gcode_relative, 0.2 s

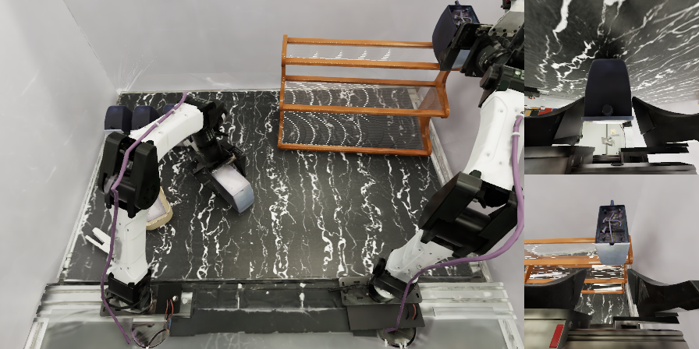R 447 -498 371, 95 -11 -28, -12 -99 -5, 86. L 304 80 76, -22 -17 -96, 65 -76 -1, 90. Camera -139 -20 849, 51 0 -86, -4 -100 -2

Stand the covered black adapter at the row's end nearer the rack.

T1 G91 G1 X1.1 Y1.0 Z1.1 A-0.1 B-0.2 C-0.1 S86.0
T2 G91 G1 X0.0 Y0.0 Z0.0 A0.0 B0.0 C0.0 S90.0
